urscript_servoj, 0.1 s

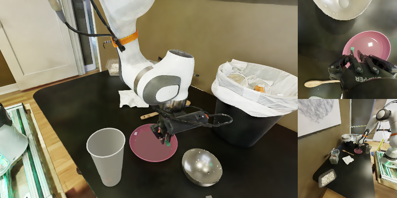R joints -44 36 15 -128 -26 162 -81, 466 -222 26, 0 2 -100, -95 30 1, 23. Camera 127 -486 497, 56 62 -56, 76 -65 5
servoj([-0.7739, 0.6364, 0.2597, -2.2379, -0.4569, 2.8205, -1.4077])
rq_move(187)

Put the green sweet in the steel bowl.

servoj([-0.7567, 0.6725, 0.2444, -2.2011, -0.4702, 2.8228, -1.4076])
rq_move(190)
